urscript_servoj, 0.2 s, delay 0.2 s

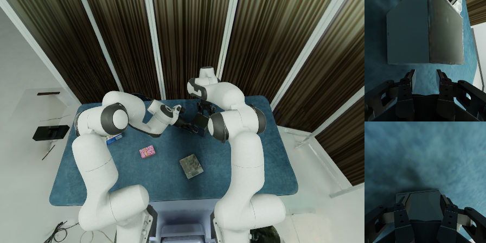R joints 8 47 3 -79 -1 102 1, 616 -137 67, -40 -5 -92, -52 -81 27, 50. L joints 23 41 -42 -121 -47 145 10, 507 -53 60, -14 -76 -63, -37 -55 75, 36. Camera -120 -21 1119, 55 3 -84, 3 -100 -2
servoj([0.1410, 0.8242, 0.0457, -1.3713, -0.0128, 1.7819, 0.0196]) # right
rq_move(105) # right
servoj([0.3982, 0.7093, -0.7325, -2.1054, -0.8214, 2.5292, 0.1807]) # left
rq_move(148) # left

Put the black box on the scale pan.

servoj([0.1406, 0.8247, 0.0452, -1.3728, -0.0126, 1.7825, 0.0244]) # right
servoj([0.4020, 0.6963, -0.7358, -2.1148, -0.8222, 2.5261, 0.1753]) # left
rq_move(147) # left
